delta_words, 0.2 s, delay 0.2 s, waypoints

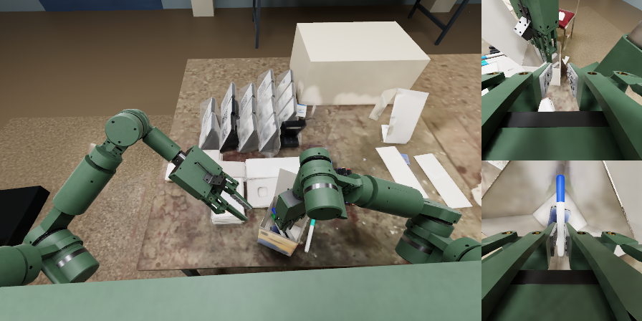R 133 690 250, -1 100 -1, 90 1 44, 11. L 3 578 252, 68 67 -30, -39 -1 -92, 26. Base. Head -2 54. Camera 789, -1 81 59, 100 1 0

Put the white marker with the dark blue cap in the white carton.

R down 6 cw 1 close 7 L right 0 tipaway 0 open 1 B500500499 E501499
